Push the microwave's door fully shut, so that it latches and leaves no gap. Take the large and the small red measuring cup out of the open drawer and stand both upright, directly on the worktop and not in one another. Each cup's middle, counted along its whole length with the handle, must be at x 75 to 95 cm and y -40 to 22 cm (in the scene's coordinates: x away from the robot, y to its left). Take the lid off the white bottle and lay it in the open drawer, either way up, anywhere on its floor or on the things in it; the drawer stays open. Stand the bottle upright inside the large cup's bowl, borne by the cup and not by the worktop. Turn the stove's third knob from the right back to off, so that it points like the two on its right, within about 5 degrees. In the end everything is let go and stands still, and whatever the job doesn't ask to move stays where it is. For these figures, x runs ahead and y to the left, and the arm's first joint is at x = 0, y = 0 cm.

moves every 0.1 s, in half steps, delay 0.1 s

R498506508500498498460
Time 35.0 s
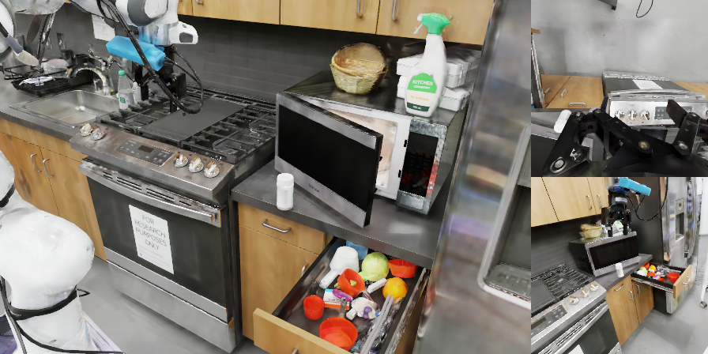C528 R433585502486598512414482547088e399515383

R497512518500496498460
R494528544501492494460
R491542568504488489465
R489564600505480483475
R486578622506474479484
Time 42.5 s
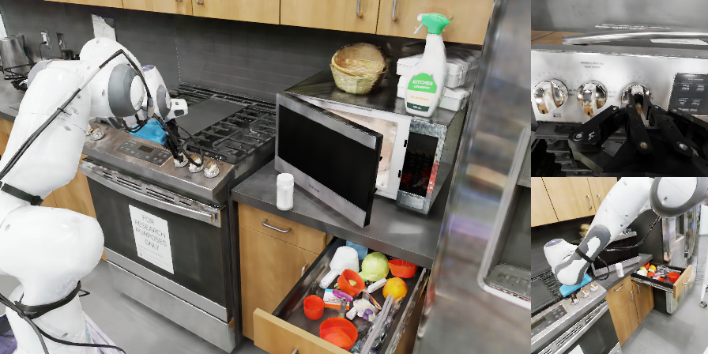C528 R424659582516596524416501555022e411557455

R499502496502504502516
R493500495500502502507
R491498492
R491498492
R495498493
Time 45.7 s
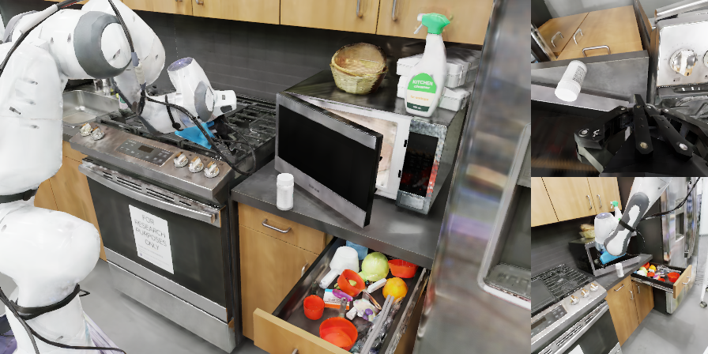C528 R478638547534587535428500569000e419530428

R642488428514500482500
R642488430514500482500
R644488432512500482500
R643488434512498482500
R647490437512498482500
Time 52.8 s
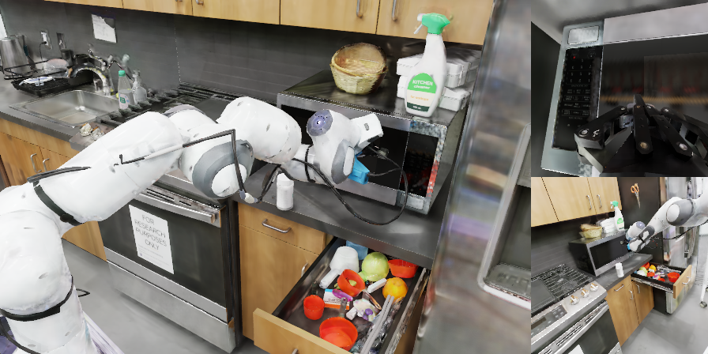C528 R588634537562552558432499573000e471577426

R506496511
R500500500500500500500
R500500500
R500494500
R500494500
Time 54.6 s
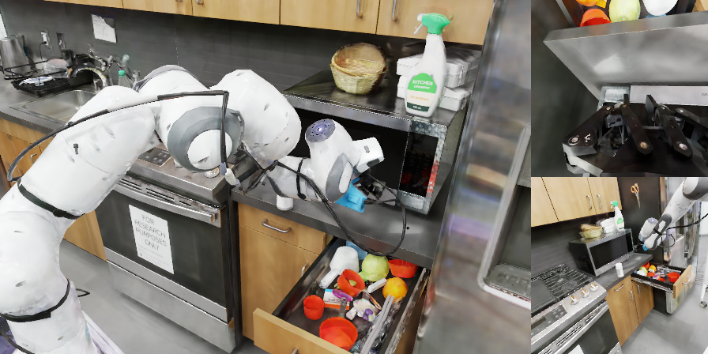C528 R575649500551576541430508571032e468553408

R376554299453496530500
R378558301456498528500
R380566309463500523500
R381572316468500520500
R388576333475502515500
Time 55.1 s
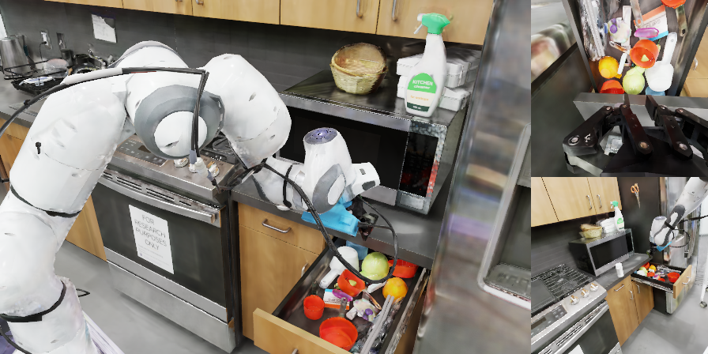C528 R560663469536591520426515565032e463542397

R396576343480502510500
R411562371487502506500
R423550393494504501500
R438528423
R450514443500506498500
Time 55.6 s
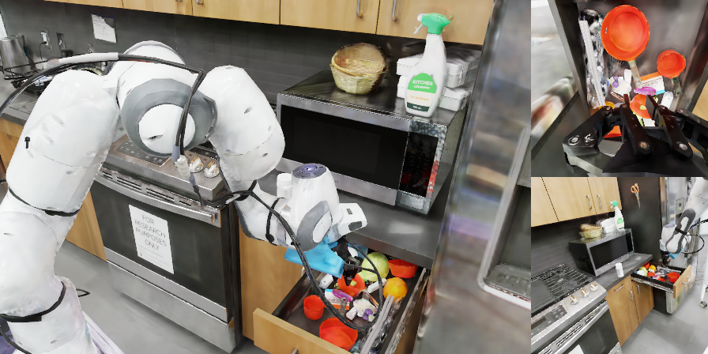C528 R548680447529595511423517562032e462541395

R461498462500508498500
R469488471500508498500
R474484477500508498500
R476482477502508498500
R476480475502508498500
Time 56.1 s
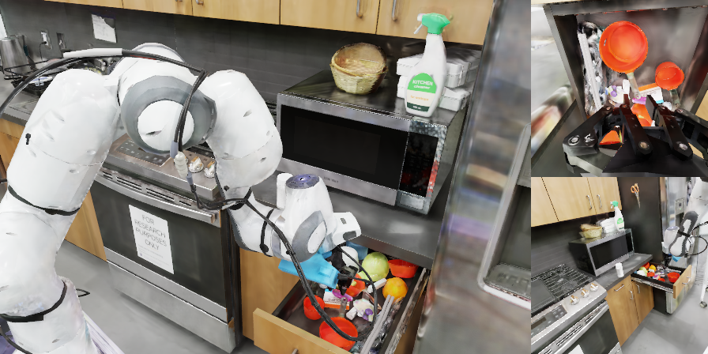C528 R545683445530595511423517561032e462541396

R477480473502508498500
R474484475500508500500
R475488481
R478492490
R484498497
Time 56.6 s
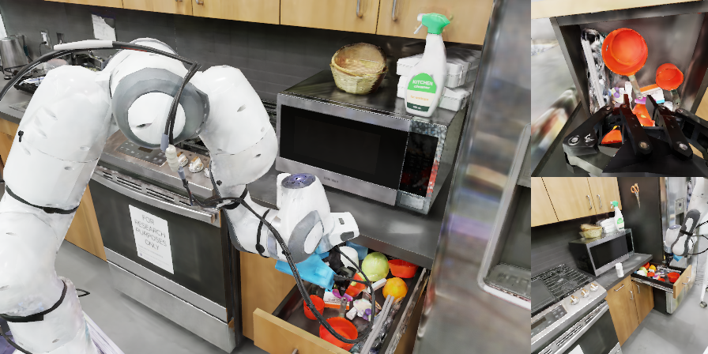C528 R543680442531595510425517564032e460538395

R492502500
R500506500
R504506501
R506504501
R506504503
R506504503
R506504503
R506504503
R506504503
R506504503
R506504503
R504506503
R504506503
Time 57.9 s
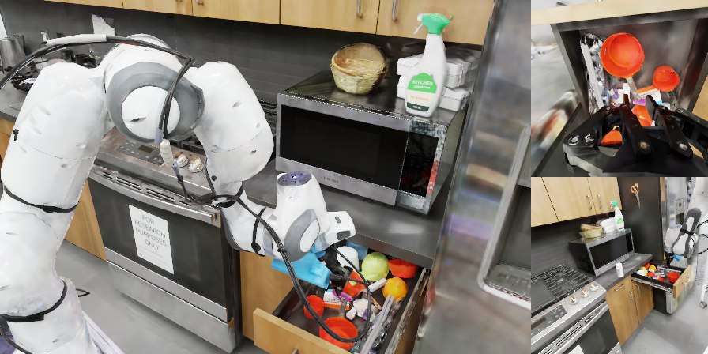C528 R542680441531595510426517565032e458537395

R502504502
hold
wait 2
R494508497500496498500
R491518492
R481544480505490497500
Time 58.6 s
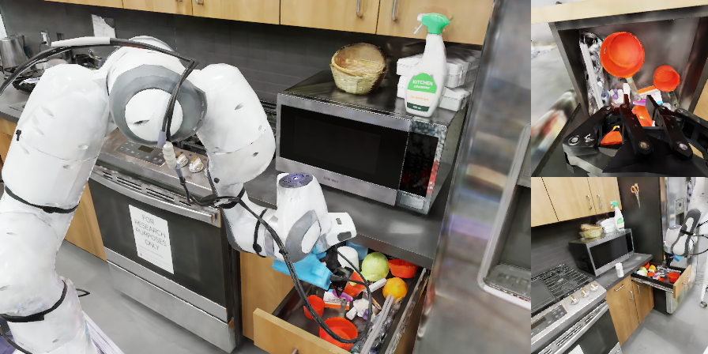C528 R542681442531595510425517564032e460538396

R473568470507486495500
R466580465509486494500
R462582464509486496500
R468562475507490497500
R474542485505492497500
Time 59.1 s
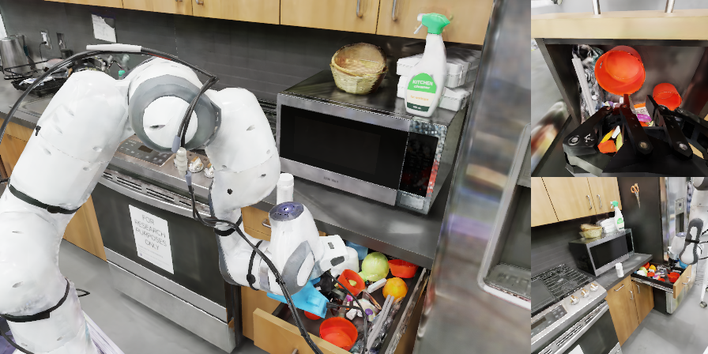C528 R538693437532593516421517559032e464545400

R485518493503494496500
R491502496
R494494499
R494492497
R495492495
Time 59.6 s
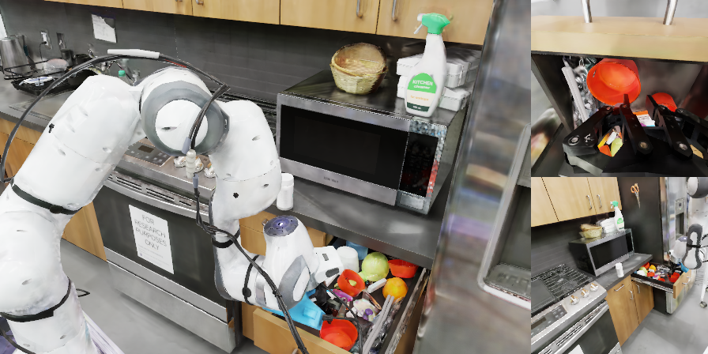C528 R537697436533593518420517558032e466548404

R495492493
R493494495
R493496497
R493496497
R494496499
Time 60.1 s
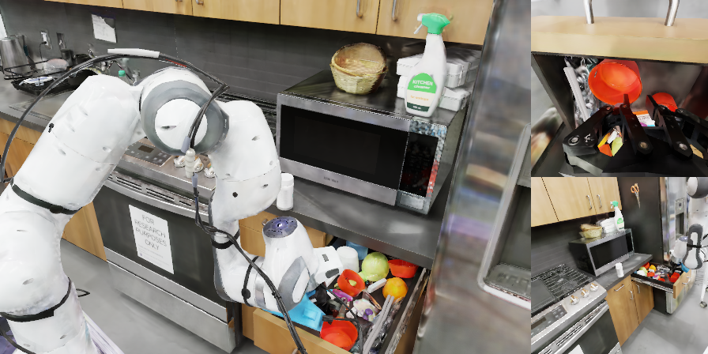C528 R537697435533592518420517557032e466548404

R496496499
R498494500
R498494500
R500494498
R500496498
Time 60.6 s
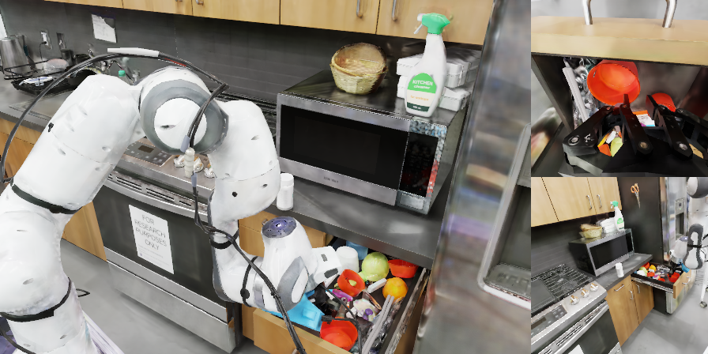C528 R536697435533592519420517557032e466548404

hold
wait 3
R500512498
R500522498
R500536498
R502550502
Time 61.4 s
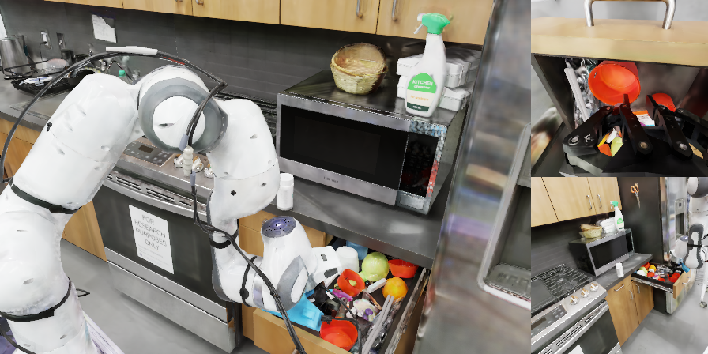C528 R536697435533593518420518557032e466548404

R503554507
R508554510
R515542509
R520532510
R520522510
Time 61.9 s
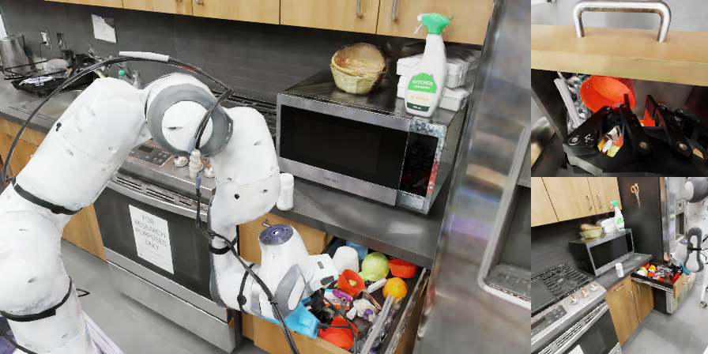C528 R533702434532593517419517556032e467551407

R520518510
R518518510502502498468
R518518510502502498468
R515518509502502498470
R509514508502500498480
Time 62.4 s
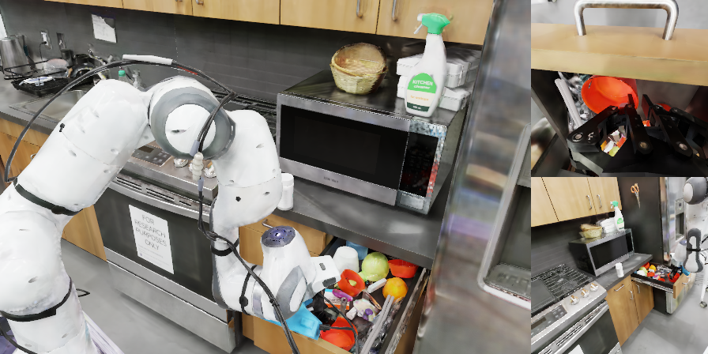C528 R535703434533593517420517557015e468553407

R503510507502500500489
R500504502
R498504500
R498504500
R498504500
R498504500
R496504499
R496504499
R496504499
R496504499
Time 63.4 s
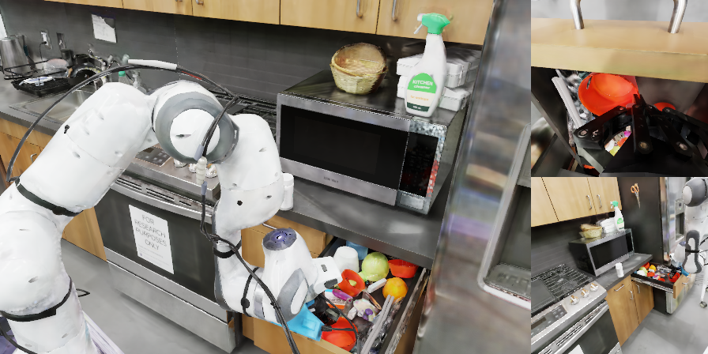C528 R537704435533592519420517557003e469554408

R496504499
R496504499
R496504499
R496504499
R496504499
R496504497
R496494499
R498484502
R499452504
R502422509
R506372513
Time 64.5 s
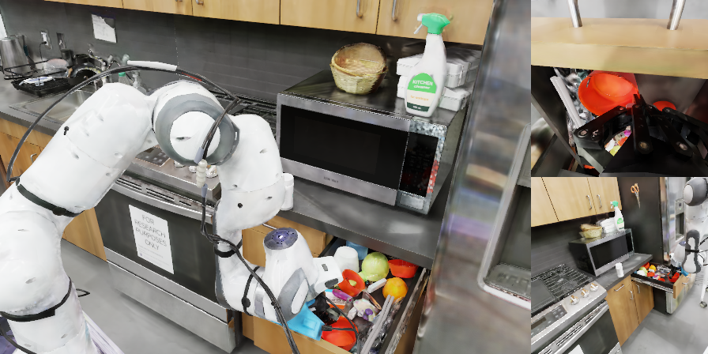C528 R537704437532593519420516558003e469553405

R510332512
R510310524494496497497
R500306533493492497497
R488334561492486498497
R481366588492482498497
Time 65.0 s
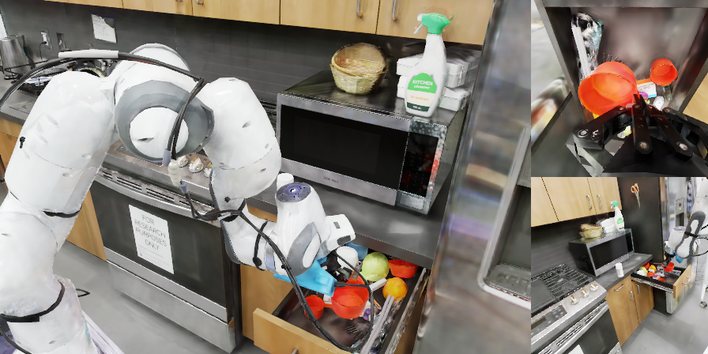C528 R543678447533592522419515557003e462540391

R477412616492478500497
R484444635492476500497
R494470646494476501497
R505486654494474499497
R512500659496474499497
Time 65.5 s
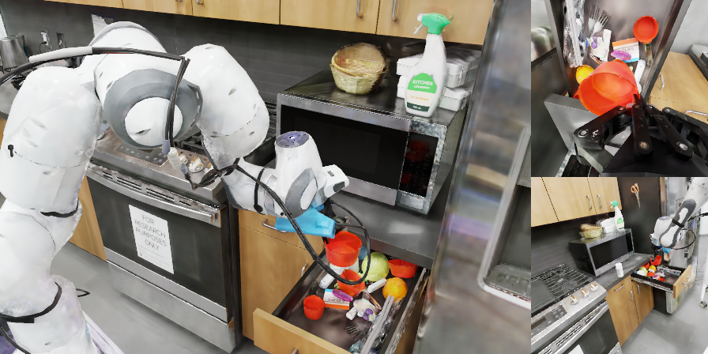C528 R540662472530592524412516545003e457536392

R515506664496474499497
R518508667498474500497
R520508667498474500497
R520506657498476500497
R523504645496478499497
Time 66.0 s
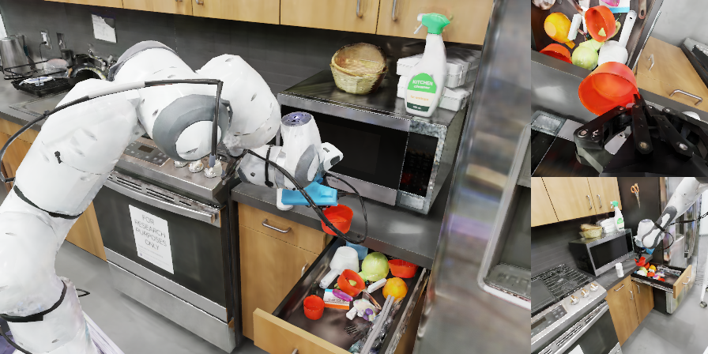C528 R540662503525592529406516529003e464546403

R521504620496482499497
R519502602496486497497
R516500572498490498497
R514498552498492498497
R511496529496494497497
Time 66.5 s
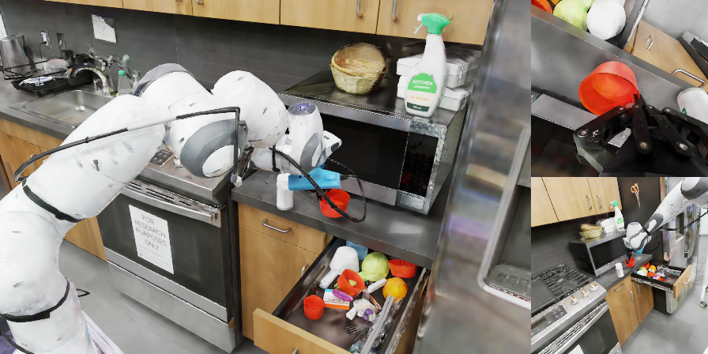C528 R542664523522592531403516520003e469557413

R507494516
R505492507
R501492504
R499492504
R497492504
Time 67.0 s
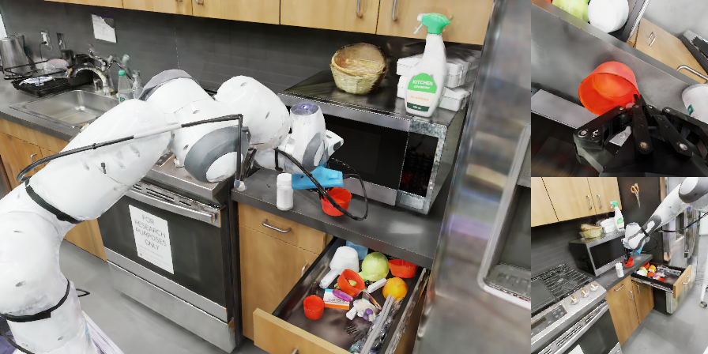C528 R544664526522592532403516519003e470560415

R497492504
R498494500
R501496496
R503498493
R504498491
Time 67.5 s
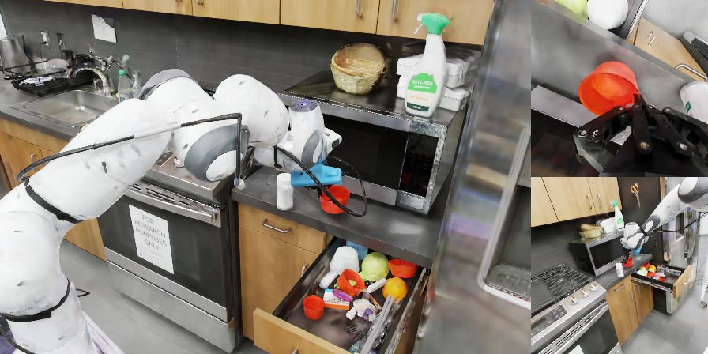C528 R543663527521593531403517518003e469560416

R502498492
R499496496
R498494498
R496494497
R496496497
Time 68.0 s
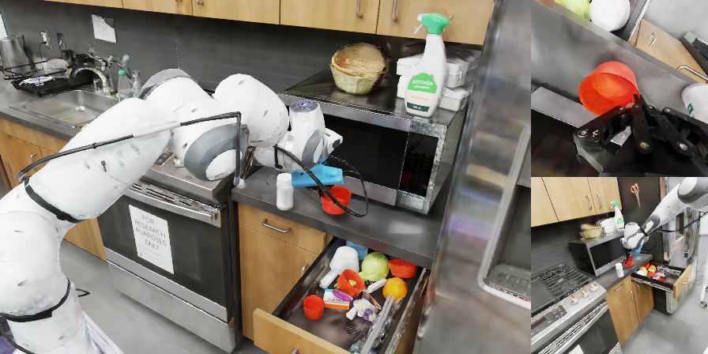C528 R544663526522593530403517518003e469560416

R496500497
R497502495
R495504495
R494502497
R496502497
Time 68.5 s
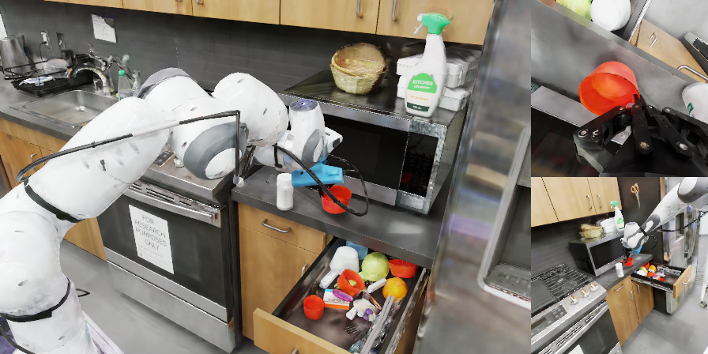C528 R543663526522593530403518518003e469560416

hold
hold
R502508502
R503520505
R503532507
R504540511
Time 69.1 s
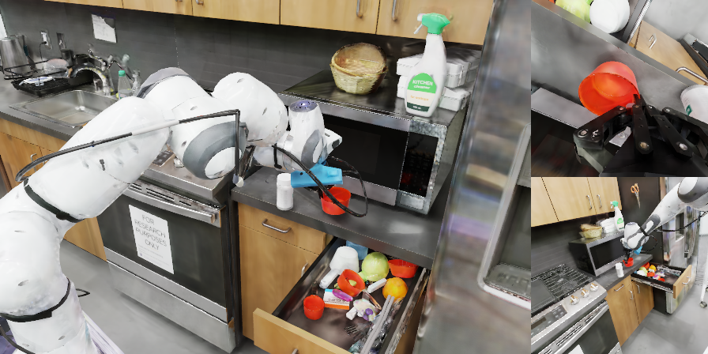C528 R543664525522593529403518517003e469560416

R503542515
R504540519
R506530522506502501497
R508522522506502499497
R510516522506502499529
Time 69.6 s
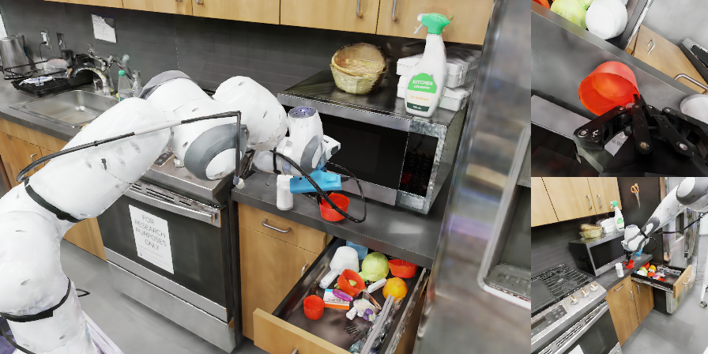C528 R542669524521594528403517517003e469561417

R512512523506502499529
R512512523506502499528
R510512522506502499519
R510512520506502499510
R509512516
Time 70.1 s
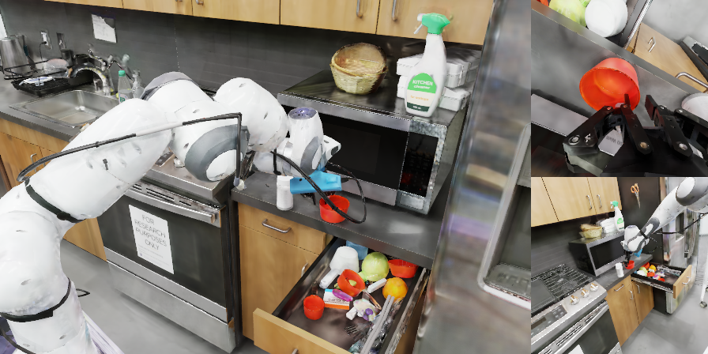C528 R543669526522593529403517517032e469562418

R506508509
R506504503
hold
R502496498
R500496498
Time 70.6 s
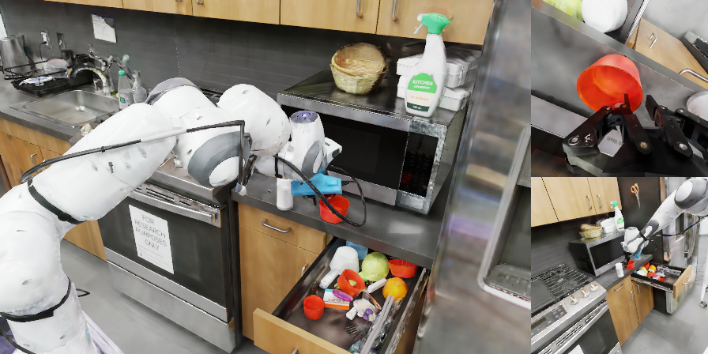C528 R544671527522593531403517518032e470565419

R498496498
R496498497
R496498497
R496498497
R496498497
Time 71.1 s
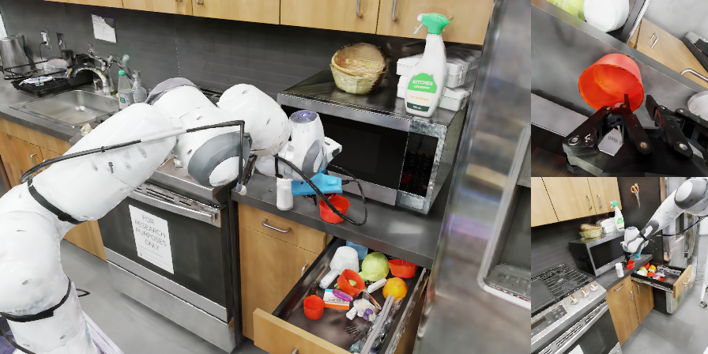C528 R544671528522593531403517518032e470565419

R496498497
R496498497
R496498497
R496498497
R497498495
R497498495
R497498495
R497498495
R497498495
R497498495
R497498495
R499498496
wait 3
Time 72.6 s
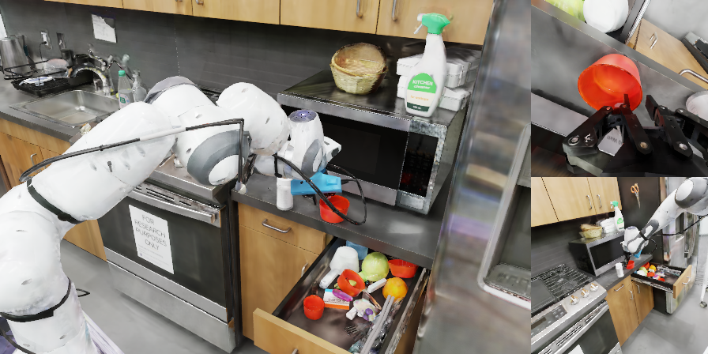C528 R543670527522593530403517518032e470564418

hold
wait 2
R500488502
R500476502
R497442504
R496412501500502502500
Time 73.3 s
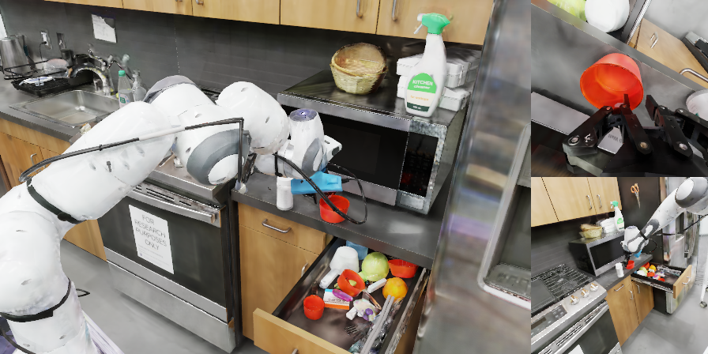C528 R544669527523592531403518518032e469562418

R477390504497512507540
R458378504495522513540
R426400512496538522540
R402426520495548527534
R389460525494554529525
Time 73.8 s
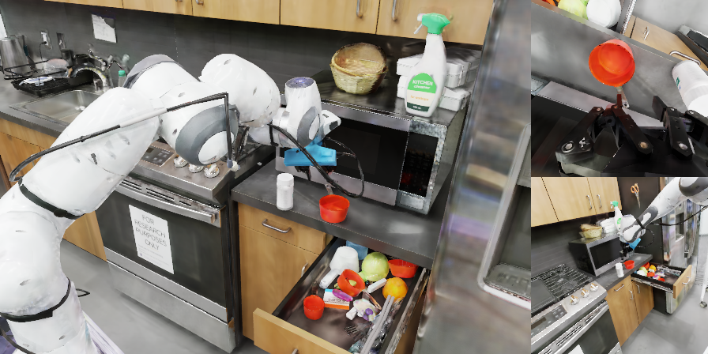C528 R539649529521594527406513530057e464553417

R387482527494556529517
R402508524495544524508
R417526520497534518500
R443532511498520510500
R462530507499512506500
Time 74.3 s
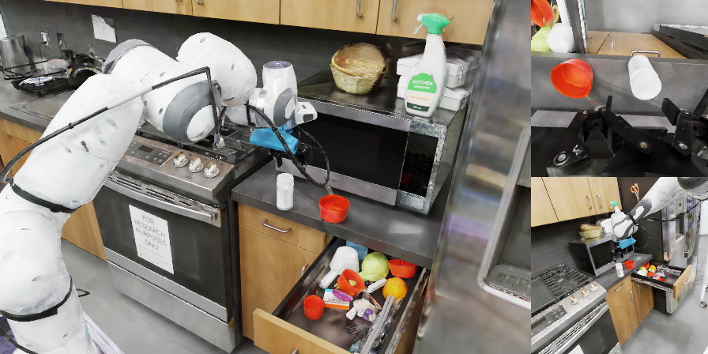C528 R519647535514597519417501555078e457548422

R483516503499506504500
R497504506
R503498507
R500498508
R500498510
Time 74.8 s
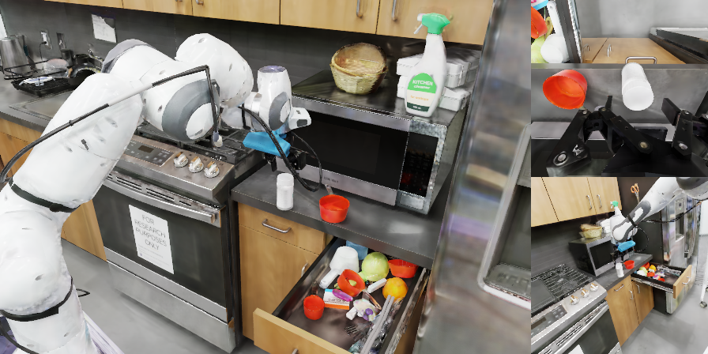C528 R516650534513598517418501558078e456548423

R498498510
R500496510
R500496508
R503498507
R503500505
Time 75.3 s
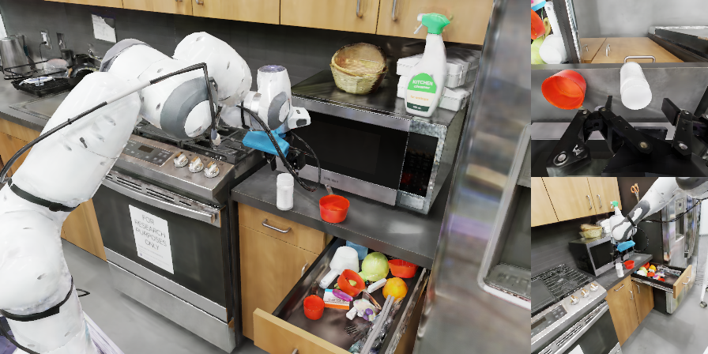C528 R515650535512598517419500559078e455547423

R504502503
R504502503
hold
hold
hold
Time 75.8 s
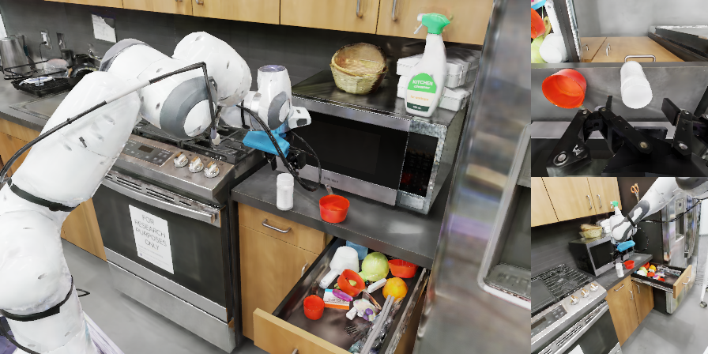C528 R516650535512598518419500559078e455547424

hold
R500502502
R500504502
R500504502
R500504502
R500502502
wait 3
R499508504
R500516508
R500524508
R502530509
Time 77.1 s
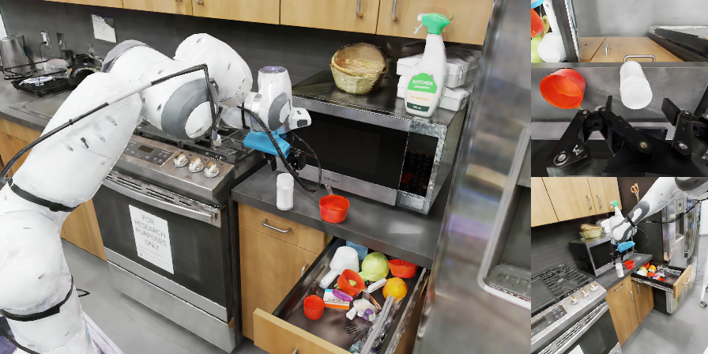C528 R515651535512598518419499558078e455548424

R505530505
R506526503
R506516501
R506506501
R508500500
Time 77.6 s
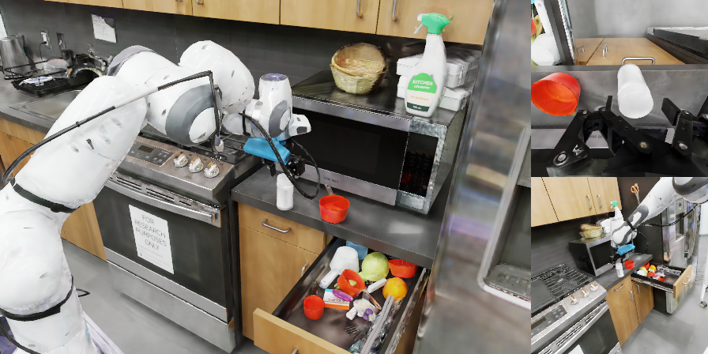C528 R515656536510598518419498558078e457551425

R508498500
R506498499501500494460
R506500499501500496460
R503500496499500496460
R501500496499500496460
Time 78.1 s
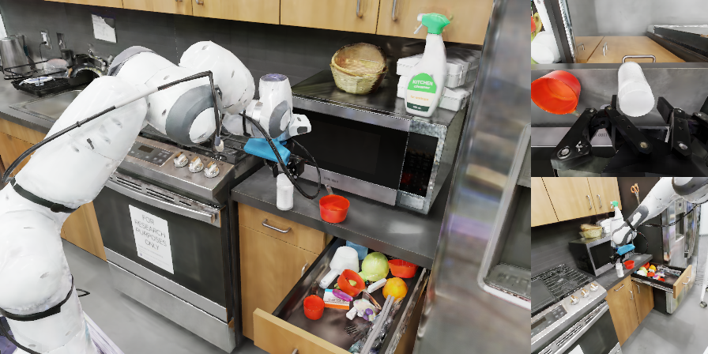C528 R516656537511598519419498558061e457551426

R501500496498500498460
R499500496500502498460
R499500496500502500460
R497500495500502500460
R497500495
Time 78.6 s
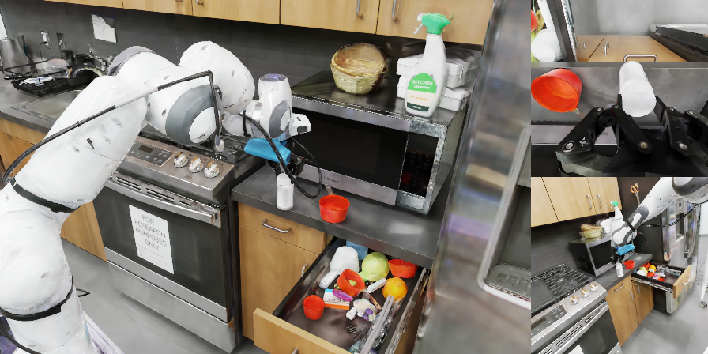C528 R516656537513597519418499558051e456551426

R497500495
R497500495
R497500495
R497500495
R497500495
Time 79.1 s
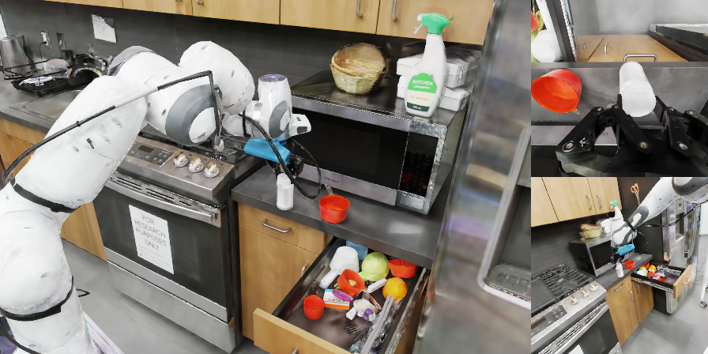C528 R516656537513597519419499558051e456551426

R497500495
R499500496
R499500496
hold
hold
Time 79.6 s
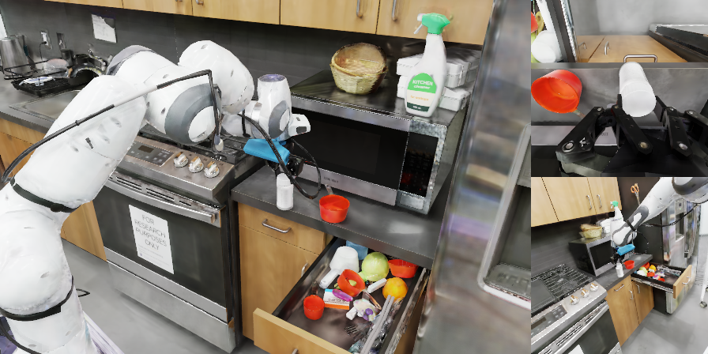C528 R516656536513597519419500558051e456550426

hold
R500492498
R500482500
R500462500
R500444500
R500432492
R500430482
R503456454499502504490
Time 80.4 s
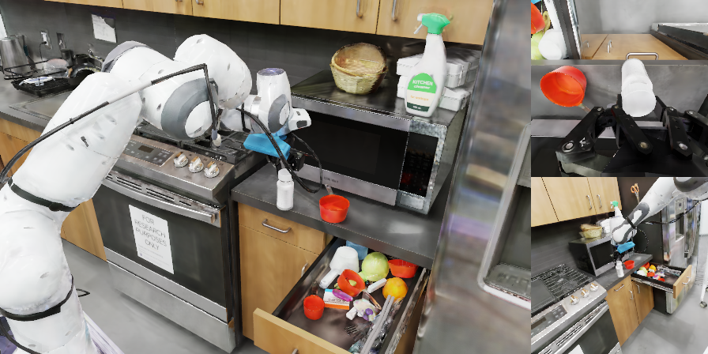C528 R517650536515597518419501558051e455548424

R506482428
R513514391501502506490
R519532369503500507490
R523540354503500505490
R522540345
